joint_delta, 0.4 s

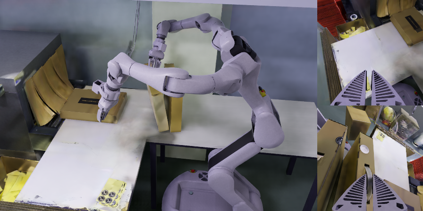R joints 62 -81 -138 -61 41 60 72, 456 -394 340, 16 64 -75, 86 28 42, 15. L joints -68 51 114 -87 -123 65 18, 627 210 403, 36 -17 -92, -43 -91 -1, 14. Camera 168 1499 1398, 10 -82 -56, -99 -13 0

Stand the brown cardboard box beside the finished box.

R496496503496494500496485 L500500500500500500500501
